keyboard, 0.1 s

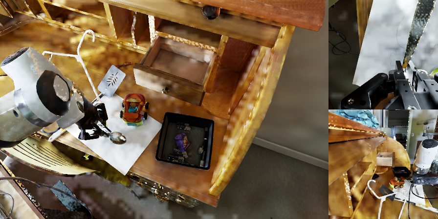R -199 657 254, 35 92 -15, 29 4 95, 8. Camera 700, -1 89 46, 100 1 0

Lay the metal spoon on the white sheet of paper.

> f3 x8
